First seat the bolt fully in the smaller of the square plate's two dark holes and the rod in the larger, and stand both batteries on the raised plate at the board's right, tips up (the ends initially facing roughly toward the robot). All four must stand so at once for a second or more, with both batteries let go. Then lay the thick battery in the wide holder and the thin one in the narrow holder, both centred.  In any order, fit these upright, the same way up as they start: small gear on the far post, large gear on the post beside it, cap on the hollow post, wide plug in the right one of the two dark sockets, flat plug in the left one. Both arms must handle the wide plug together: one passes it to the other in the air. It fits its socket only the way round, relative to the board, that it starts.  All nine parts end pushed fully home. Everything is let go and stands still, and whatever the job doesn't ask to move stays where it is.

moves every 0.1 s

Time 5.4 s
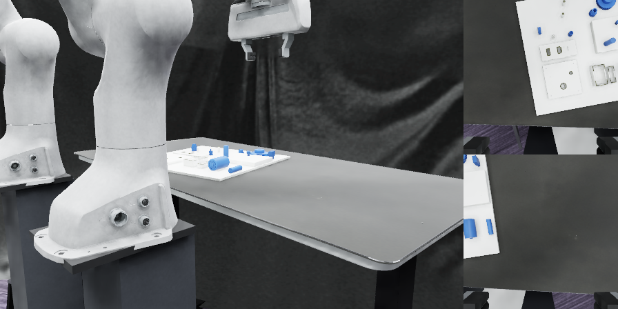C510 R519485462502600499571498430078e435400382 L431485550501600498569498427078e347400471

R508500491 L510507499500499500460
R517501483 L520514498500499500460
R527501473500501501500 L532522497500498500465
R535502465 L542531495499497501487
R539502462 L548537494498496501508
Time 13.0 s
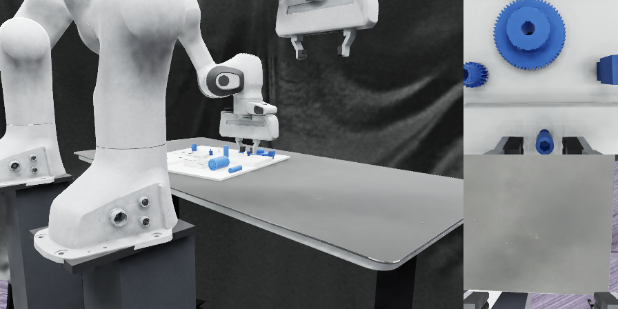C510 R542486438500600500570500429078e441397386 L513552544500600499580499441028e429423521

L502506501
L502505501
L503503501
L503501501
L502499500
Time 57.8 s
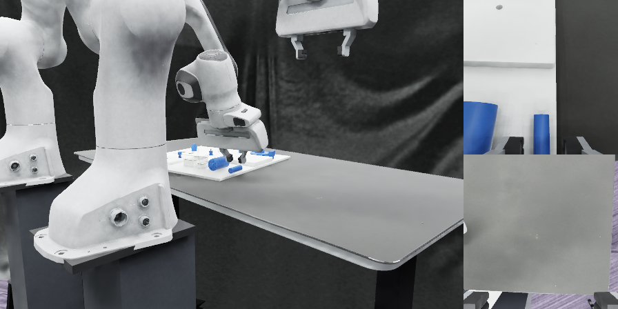C510 R543486438500600500570500429078e441397386 L503551503520594528583500444028e427414489

L499513500
L500514501
L501514501
L502513500
L503512500
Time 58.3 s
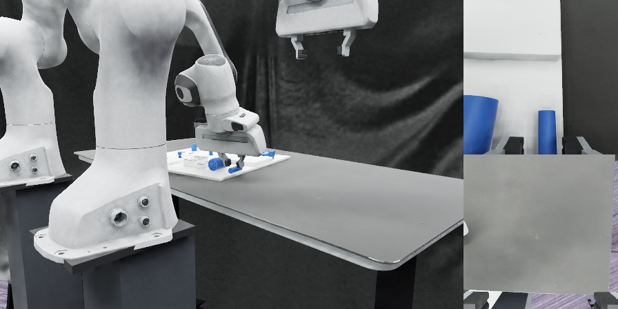C510 R543486438500600500570500429078e441397386 L502554503519594528583500444028e429416489

L504510500
L505508500
L506507501
L506506501
L505505501
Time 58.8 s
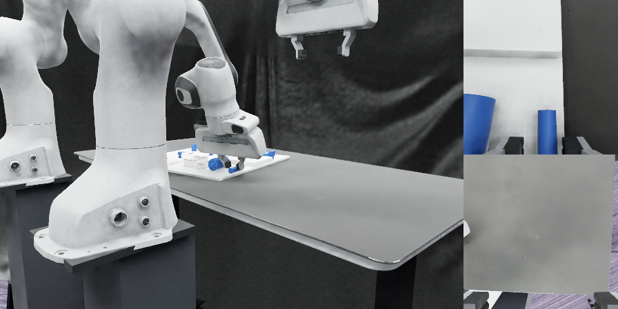C510 R543486438500600500570500429078e441397386 L502555503519594528583500444028e430417488

L504504500
L502503500
hold
hold
L499498500
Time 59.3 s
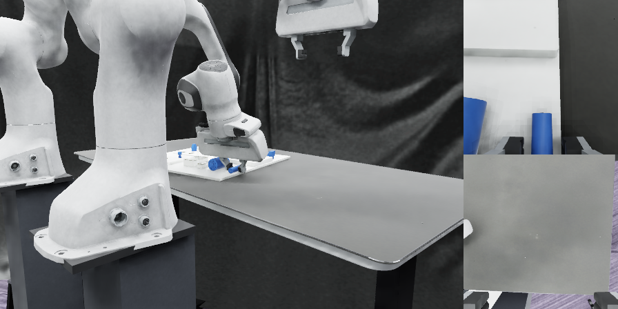C510 R543486438500600500570500429078e441397386 L503557503519594529583500444028e431418488

L499498500
L499498500
L499498500
L499498500
L499498500
L499498500
L499498500
L499498500500499500472
L499498500500499500472
L499498500500499500485
L499498500500499500486
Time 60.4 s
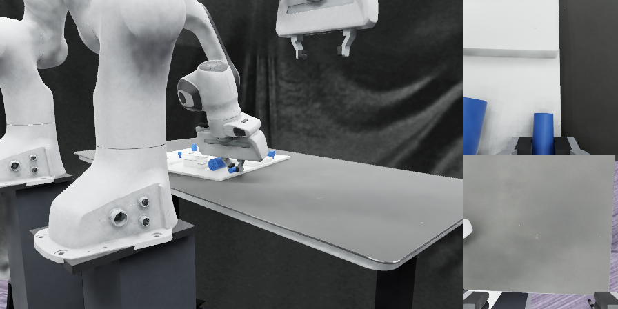C510 R543486438500600500570500429078e441397386 L503557503519594529583500444014e431418488

L499498500500500500486
L499498500
L499486500
L499474500
L498466509500496504490
L495462518501492509490
L492471523493490512490
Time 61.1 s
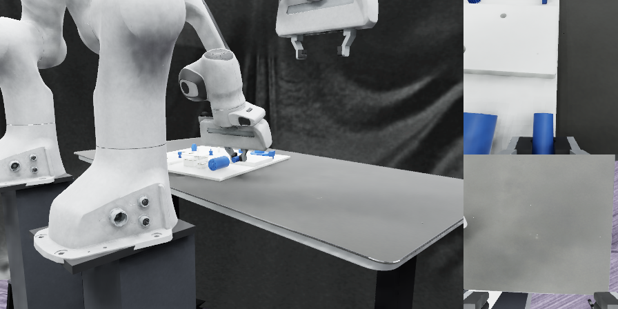C510 R543486438500600500570500429078e441397386 L505550505518593531585501447014e427414490

L490481524486489512490
L490492521479491510490
L490499519476492508490
L492502515474492507490
L494501511474493506490
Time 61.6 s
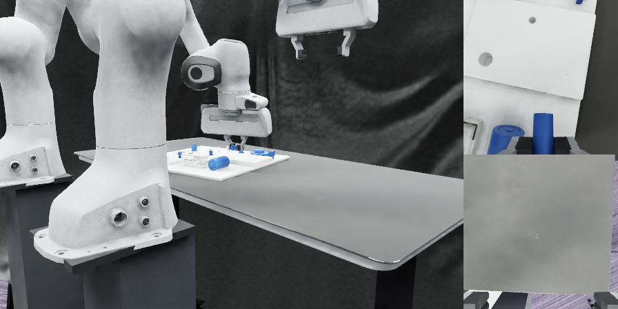C510 R543486438500600500570500429078e441397386 L503545515503600509592500460014e422411504

L497500509473493506490
L500499508473493505490
L503499508472493505490
L505501508472493504490
L507503508471493504490
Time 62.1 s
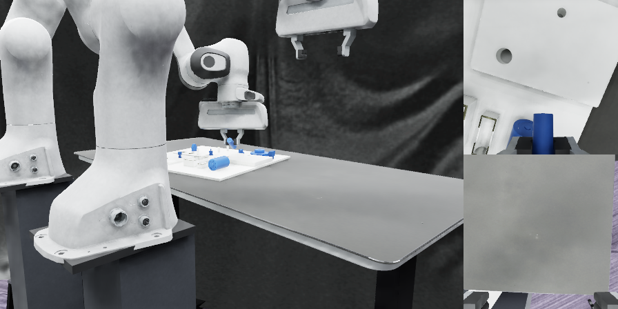C510 R543486438500600500570500429078e441397386 L500542520498598483595497470014e418411515

L509505508471493503490
L511506507470493503490
L512506507469493502490
L513505507469492502490
L514504507468492501490
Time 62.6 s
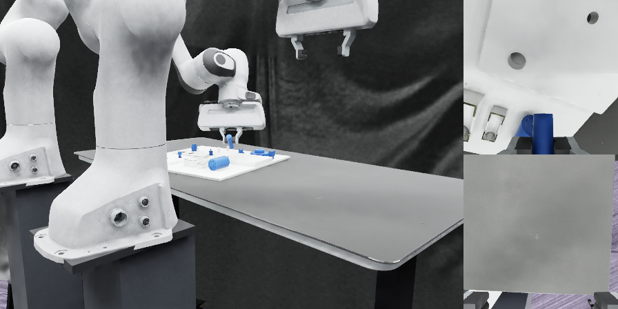C510 R543486438500600500570500429078e441397386 L499541527494587451598496482014e418416528

L514503507468492501490
L515501507468491500490
L516500508468491500490
L516500508468491499490
L517499509468491499490
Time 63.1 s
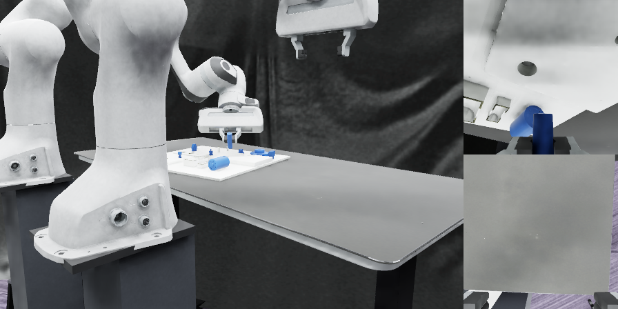C510 R543486438500600500570500429078e441397386 L499541531495570429600499493014e418424539

L517498510468490498490
L517499510469490498490
L517499511469489498490
L517504507475491497490
L518508504482493496490
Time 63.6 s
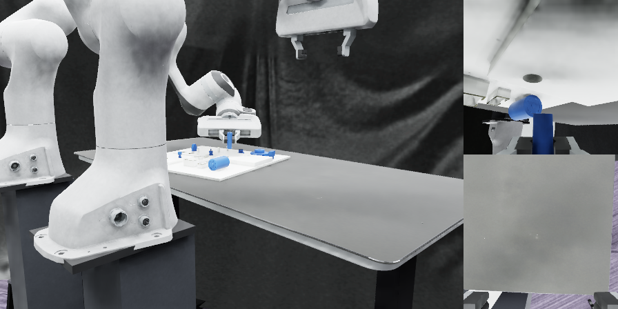C510 R543486438500600500570500429078e441397386 L499542537501545411600503503014e417436550

L518509500487495496490
L517506497489496496490
L516504497490496496490
L515502498491496496490
L515502498492496496490
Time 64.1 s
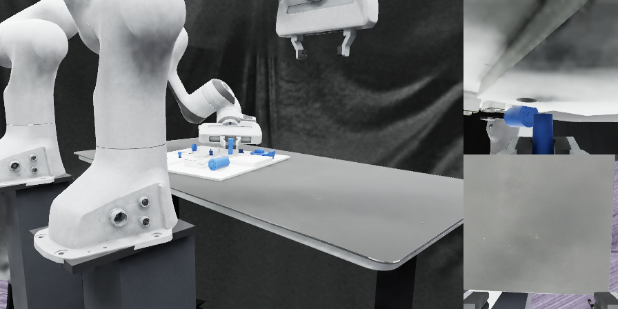C510 R543486438500600500570500429078e441397386 L500546537503541409600503504014e418441552

L514502498493497496490
L514501498493497496490
L513500498493497496490
L513499498493497496490
L513498497493497496490
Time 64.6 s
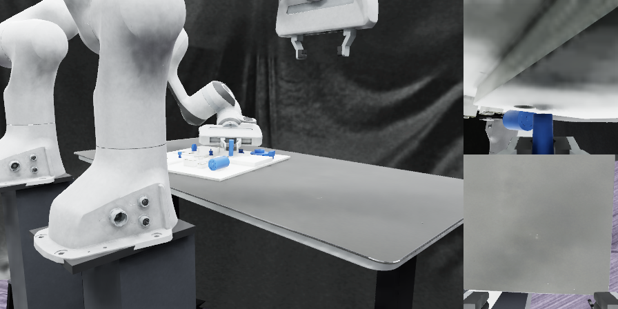C510 R543486438500600500570500429078e441397386 L500547537503540408600503505014e419443553

L513498497493497496490
L513497497494497496490
L511498498495498496490
L508500499496498496490
L504500500497499497490
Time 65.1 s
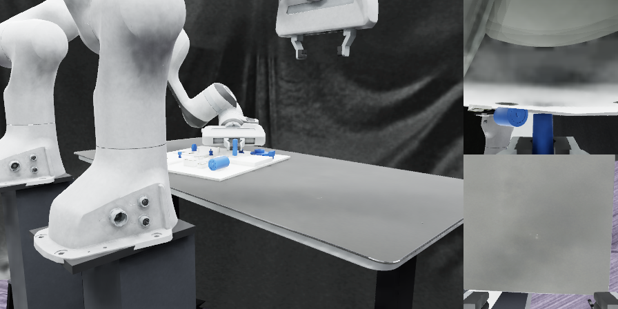C510 R543486438500600500570500429078e441397386 L503547536506535407600501507014e419445554

hold
hold
L498498501
L498498500
L498498499
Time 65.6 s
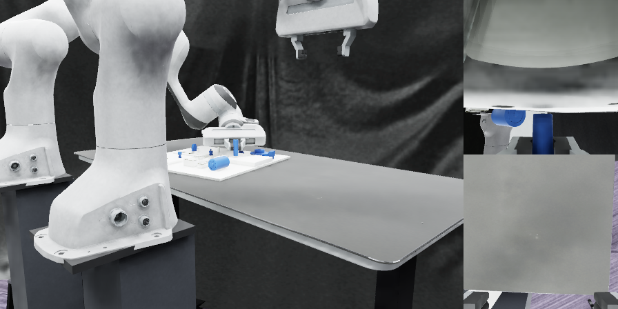C510 R543486438500600500570500429078e441397386 L504547537507534406600500508014e419446554

L498499499
L498499499
L498499499
L498499499
L498499499
L498501499
L498502499
L498503499
L498504499
L498505499
L498506499
L498506499
L498506499
L499506499
L499507500
L499506500
L499506500
L500505500501500500525
L501504500502500500525
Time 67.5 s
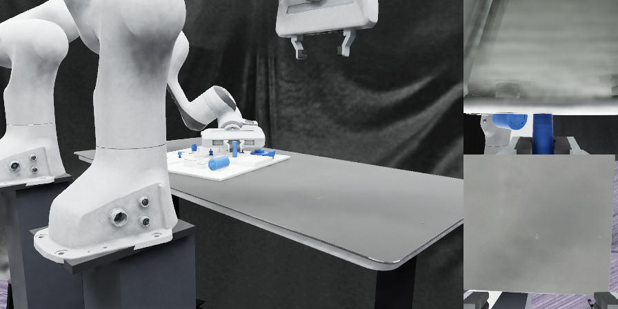C510 R543486438500600500570500429078e441397386 L503548536507533406600500508024e419447555

L501502500502500500523
hold
hold
hold
hold
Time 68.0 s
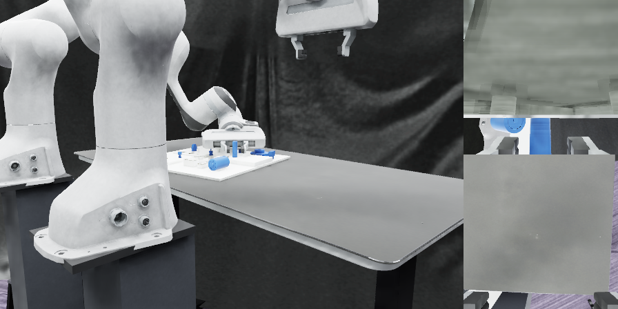C510 R543486438500600500570500429078e441397386 L503549536507534406600500508035e419447554

hold
hold
hold
hold
hold
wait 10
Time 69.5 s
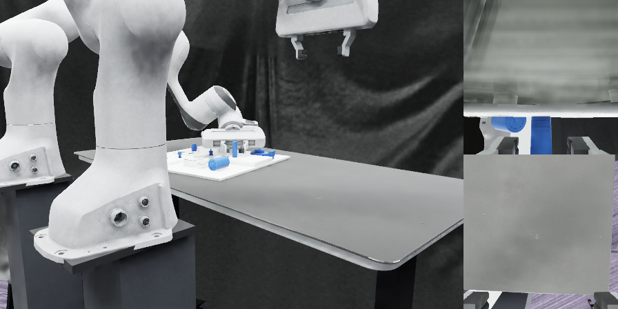C510 R543486438500600500570500429078e441397386 L503549536507535406600500508035e419447554

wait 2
L500488500
L500476500
L499462498504502500500
L498451496507503499500
L496458491513505499500
L493470487518507498500
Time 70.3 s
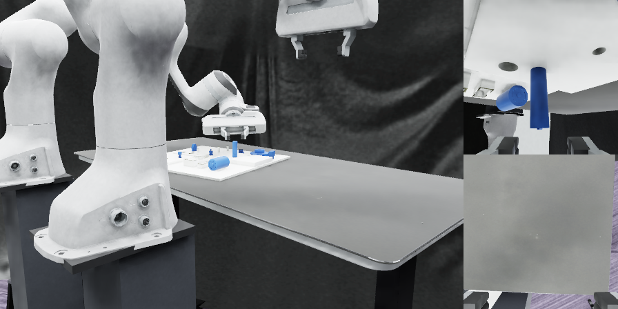C510 R543486438500600500570500429078e441397386 L503537536505543410600497504035e418436549

L492487485523508498509
L491498484524508498509
L491504484524509497505
L490505486524509497500
L490505488524509496500
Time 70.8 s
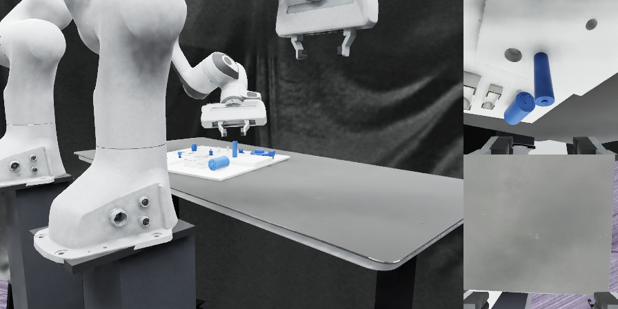C510 R543486438500600500570500429078e441397386 L501536531498568427599494491044e417423538

L490504490525509496500
L490503490525509496500
L490503490525509497500
L490502489525508497500
L490503489525507498500
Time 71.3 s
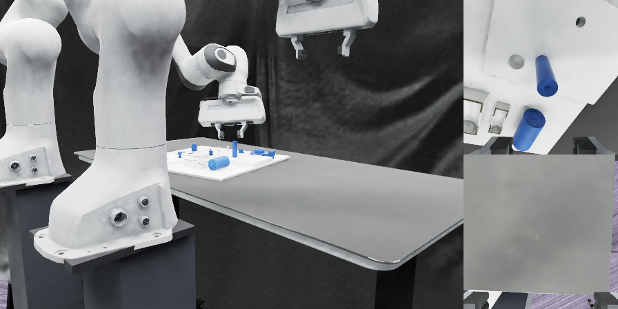C510 R543486438500600500570500429078e441397386 L499537528495588453597493476044e416414527

L491503489525507498500
L491503489524507498500
L491503489524506497500
L492503489524506497500
L492503489524506497500
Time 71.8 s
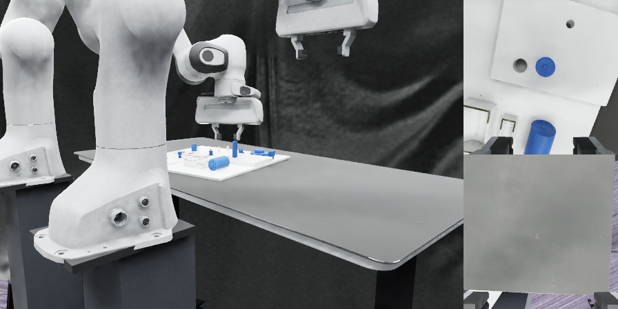C510 R543486438500600500570500429078e441397386 L497539524495599484593498463044e415408516

L492502488524506497500
L492502488524505496500
L492503488524505496500
L493503488523505496500
L493503488523506496500
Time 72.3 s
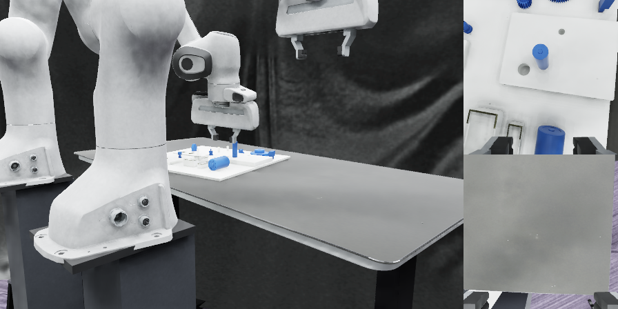C510 R543486438500600500570500429078e441397386 L494539520500599517588508453044e415406505

L493504488522507494500
L493504487520507493500
L493506484509508490500
L493507484500508488500
L494507490495506490500
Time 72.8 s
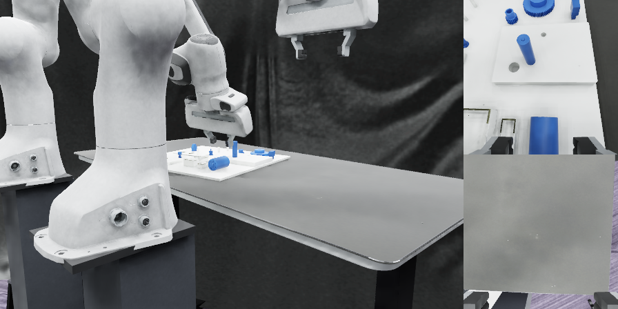C510 R543486438500600500570500429078e441397386 L493541513515594532582506443044e415405499

L494509497496502494500
L496510501498499497500
L499511501499498498500
L501514500
L502516499499498499500
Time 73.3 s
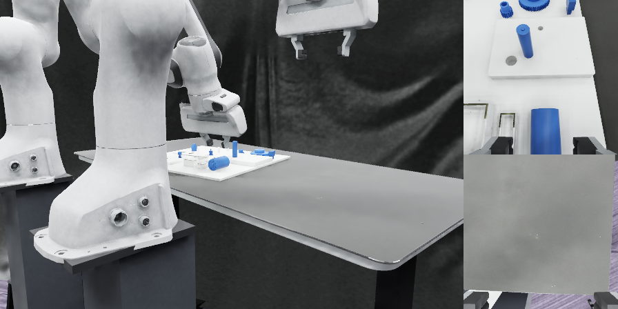C510 R543486438500600500570500429078e441397386 L491542512520594528580501440044e415405499

L502519500
L503520500499498499500
L504519501
L505517502
L506515502
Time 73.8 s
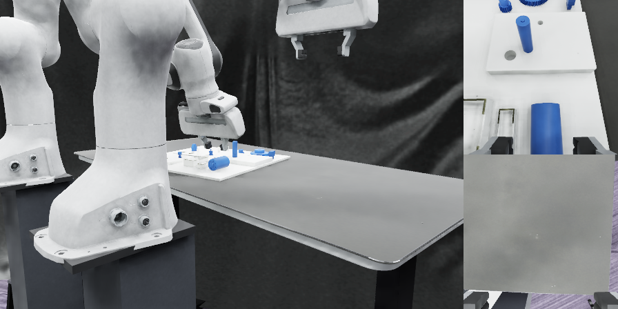C510 R543486438500600500570500429078e441397386 L490543512521594527580500440044e416406499

L506513503
L507513503
L507512503
L507510502
L506507501
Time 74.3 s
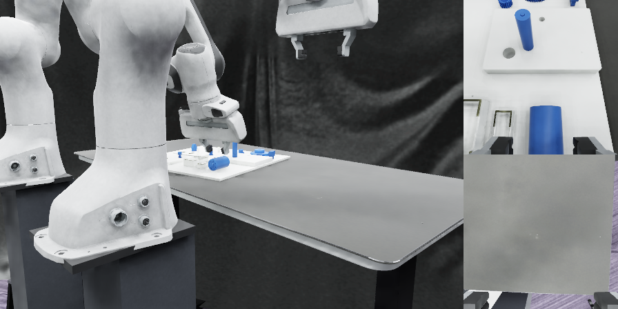C510 R543486438500600500570500429078e441397386 L491546512520594528581500441044e419408499

L504503500
hold
L499497500
L498496500
L498496500
L498496500
L498496500
L498496500
L498496500
L498496500
L497499500
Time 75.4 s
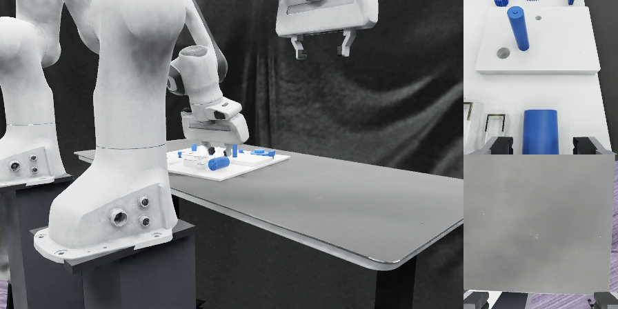C510 R543486438500600500570500429078e441397386 L492547512521594528581500441044e420409499

L497503500
L497506500
L497509499
L497512499
L498514499
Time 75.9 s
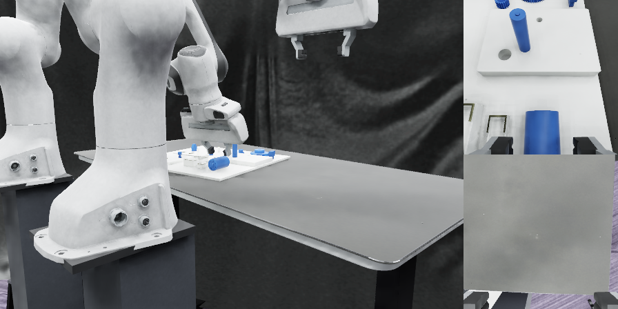C510 R543486438500600500570500429078e441397386 L492547513521593528581499441044e420409499

L498517499
L499519499
L500520499
L501521499
L503519499
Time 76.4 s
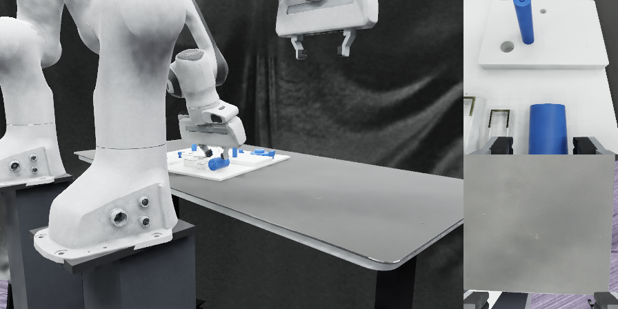C510 R543486438500600500570500429078e441397386 L490549513521594528581499442044e421410499

L505518499
L506515500
L506514500
L506512500
L506512500
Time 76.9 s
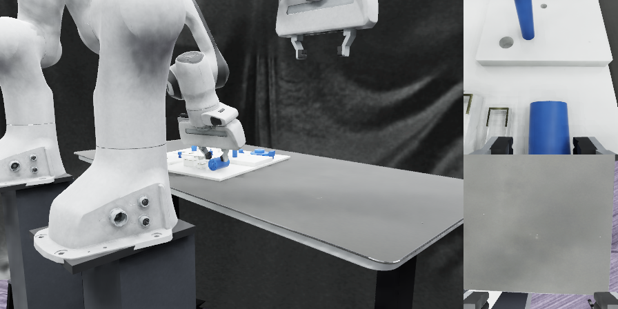C510 R543486438500600500570500429078e441397386 L490551512521594528581499442044e423411498

L506512500
L506512500
L505511500
L504509500
L502505500
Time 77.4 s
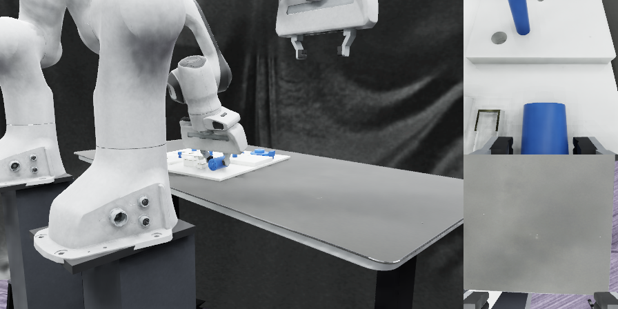C510 R543486438500600500570500429078e441397386 L491554512520594528581500441044e425413498

hold
L500497500
L500496500
L499496500
L499496500
L498496500
L498496500
L498496500
L498496500
L498496500
L498497500
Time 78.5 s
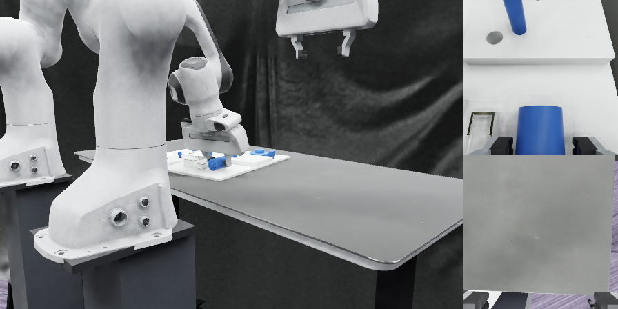C510 R543486438500600500570500429078e441397386 L492554512521594528581499441044e426413498

L497498500
L496499500
L496500500
L497500500
hold
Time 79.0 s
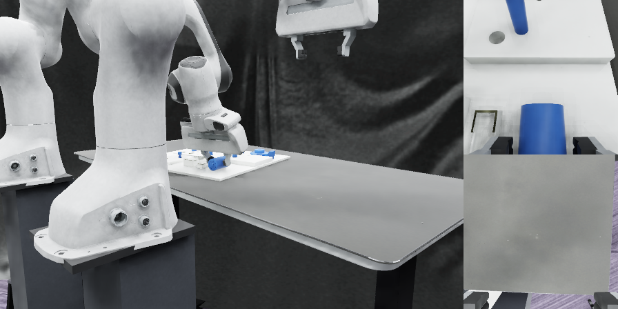C510 R543486438500600500570500429078e441397386 L491554512521594528581499441044e426413498

hold
hold
hold
L500500501500500500460
L500500501500500500460
L500500501500500500468
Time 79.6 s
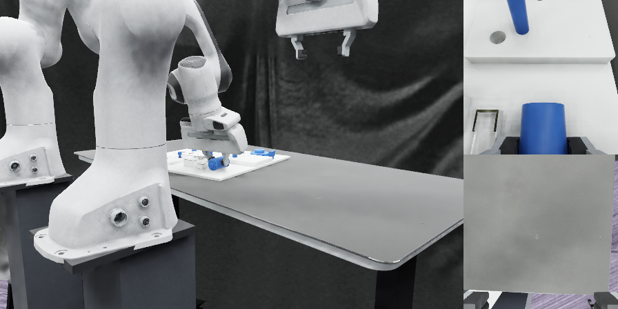C510 R542486438500600500570500429078e441397386 L491554512521594528581499441033e424412498

L500500501500500500468
L500500500500500500468
L500487500
L500475500
L500452500
L499434500
L501436506504496505490
L503445511508493509490
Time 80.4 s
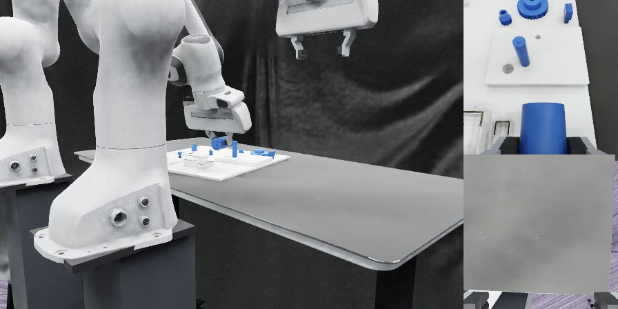C510 R543486438500600500570500429078e441397386 L494537514519593531582502443033e414405499

L507467515502489512490
L513487513494488514490
L517502513484489512490
L521508514479490509490
L523512513475490506490
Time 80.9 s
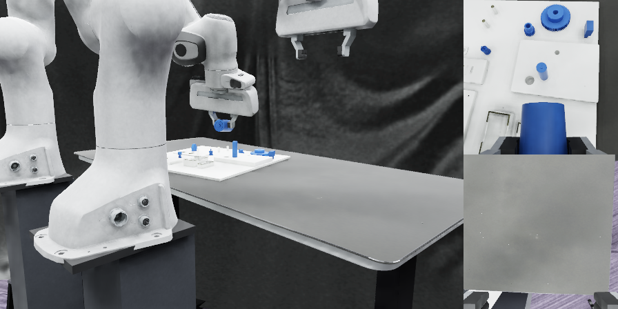C510 R543486438500600500570500429078e441397386 L495528520503597523588508454033e408401501

L523514511474490505490
L525514508473491505490
L526513506472491505490
L527512505472491505490
L528512505471491504490
